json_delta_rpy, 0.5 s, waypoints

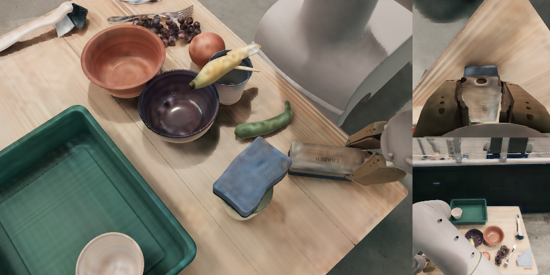R 385 300 29, 27 -34 -90, 78 62 0, 56. Camera 731 315 597, -30 -34 -89, -74 67 0

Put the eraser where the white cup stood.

{"arm": {"position": {"x": 0.3, "y": 0.8, "z": 0.5}, "rotation": {"roll": 0.0, "pitch": -0.1, "yaw": 0.1}, "grip": 0.49}}
